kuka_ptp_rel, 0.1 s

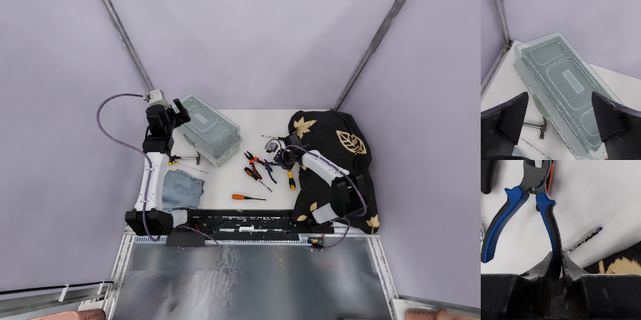R joints 21 87 57 -37 -9 -36, 295 -180 86, 31 30 -90, 84 -53 12, 12. L joints 2 70 78 -21 -5 -16, 397 325 373, 96 12 -24, 19 -95 25, 86. Camera -177 29 982, 49 2 -87, 1 -100 -2

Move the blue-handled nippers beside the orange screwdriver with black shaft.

R: PTP_REL {A1 -0.08, A2 -0.16, A3 -0.04, A4 0.18, A5 -0.14, A6 0.00}
R: GRIP(0.0)
